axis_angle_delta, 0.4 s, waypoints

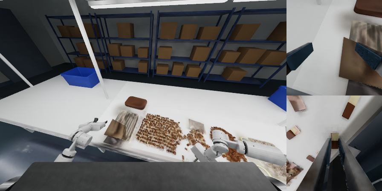R 217 -417 22, 0 0 -100, -90 -44 0, 14. L 509 416 129, 73 2 -69, 0 -100 -3, 94. Base. Camera 59 1 830, 78 0 -63, 0 -100 0

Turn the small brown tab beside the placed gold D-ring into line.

right position: 0.3 0.5 0.6; rotation: 0.00 0.00 1.00 33.5; gripper: 0.9
left position: 0.0 0.0 0.0
base: 0.0 0.0 0.0
